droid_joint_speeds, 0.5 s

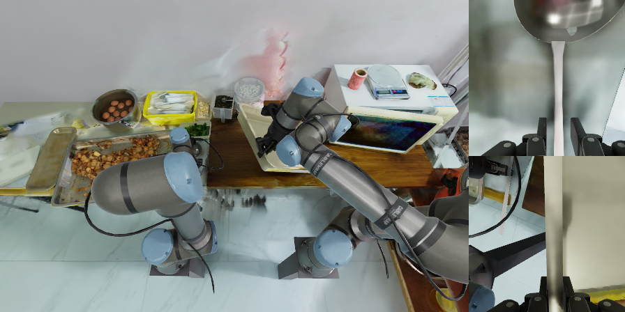R joints -49 -72 -112 -79 113 22, 318 -68 309, -14 36 -92, 32 -86 -39, 15. L joints -77 -96 -137 -36 91 9, 409 265 9, 5 0 -100, 8 -100 0, 26. Camera -142 21 1046, 52 2 -85, 2 -100 -1

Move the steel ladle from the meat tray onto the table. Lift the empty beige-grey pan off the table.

[0.00, 0.00, 0.00, 0.00, 0.00, 0.00, 1.00, 0.00, 0.19, 0.07, -0.26, -0.03, -0.01, 0.00]
